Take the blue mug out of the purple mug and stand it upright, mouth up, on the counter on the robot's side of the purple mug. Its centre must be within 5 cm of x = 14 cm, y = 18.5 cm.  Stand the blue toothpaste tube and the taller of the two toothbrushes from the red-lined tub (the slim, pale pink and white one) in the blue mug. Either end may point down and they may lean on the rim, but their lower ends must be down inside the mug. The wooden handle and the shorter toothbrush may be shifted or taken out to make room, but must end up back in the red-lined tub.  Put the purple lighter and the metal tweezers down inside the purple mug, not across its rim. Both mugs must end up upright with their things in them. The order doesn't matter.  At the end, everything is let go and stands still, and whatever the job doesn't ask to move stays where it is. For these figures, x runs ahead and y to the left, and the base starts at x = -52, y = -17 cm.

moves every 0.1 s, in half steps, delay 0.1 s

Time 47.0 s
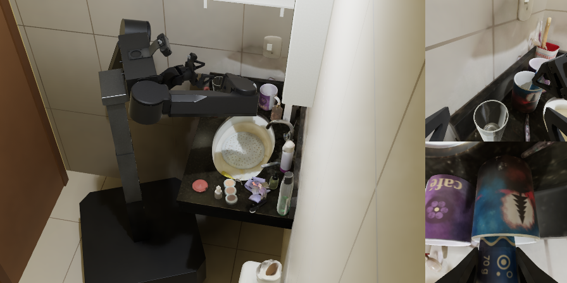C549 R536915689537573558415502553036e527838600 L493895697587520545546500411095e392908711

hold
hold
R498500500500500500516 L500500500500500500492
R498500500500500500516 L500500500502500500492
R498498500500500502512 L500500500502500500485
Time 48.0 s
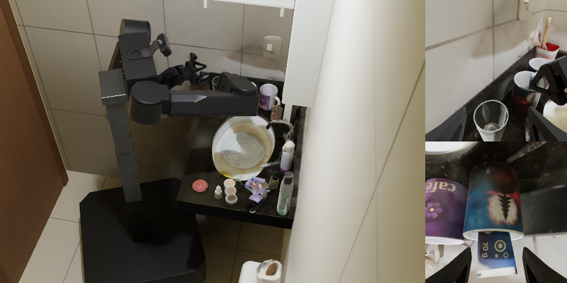C549 R531912688535574557415500552050e527836598 L493895697587520545546500411058e392908711

R504456456500506502500 L500500500500500500485
R502462437496512507500 L500500500500500500485
R503448427498514510500 L500500500500500500485
R507458450499510504500 L500500500500500502485
R503466449497508505500 L500500500500500502485
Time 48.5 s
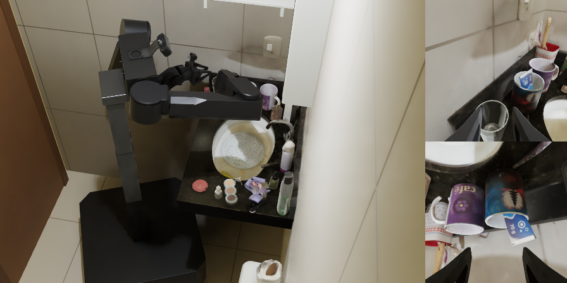C549 R530903676536577553419497559050e530831588 L493895697587520545545500411027e392908711

R503472433493512511500 L500496500500500498486
R513464417496514509500 L502496500500500498489
R515470444499510504500
R509478445497510505500 L531498501498500501500
R507484432494512509500 L559496501497498503505
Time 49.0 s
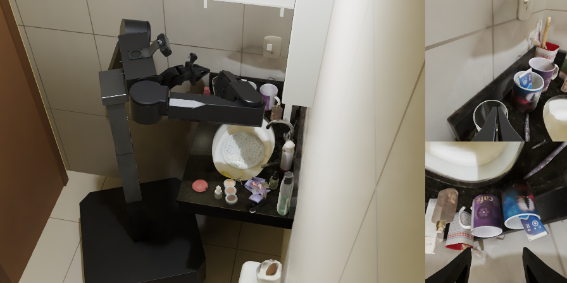C549 R529899663533582546425493566050e531828576 L493896696587521544545500411002e393908710

R517480418494514509500 L581488506498496500505
R518482439497512505500 L556494505500498500505
R517486442497510505500 L552500504500498502504
R513492433493512511500 L563502502499498506500
R523492415491516510500 L582494502
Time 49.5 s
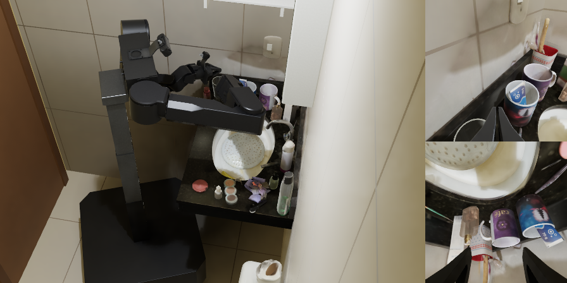C549 R530899649529588538432491573050e530826566 L507894696586524544546499411002e407912708

R522490441497512505500 L556494505498498500505
R522496441495512505500 L552504504497498503505
R520506433491512510500e488476452 L563504502497498505505
R527508418491516512500 L584496503497498503500
R529502437493514505500 L559498503
